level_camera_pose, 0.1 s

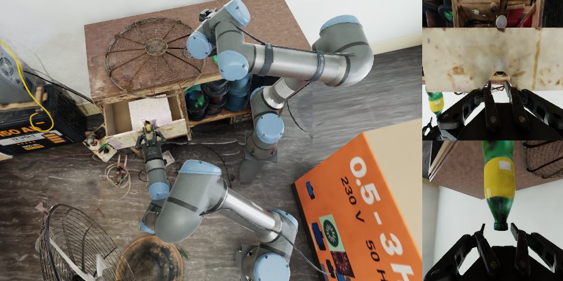R 50 659 811, 29 36 89, -95 0 31, 63. L -283 987 476, -26 9 96, -96 0 -26, 35. Camera 1499, 0 92 39, 100 0 0
R513665453529536589405500531063 L429747369474509596404500474035

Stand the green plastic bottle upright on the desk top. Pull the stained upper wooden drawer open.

R512664451529536589405500531062 L429747369474509596404500474030
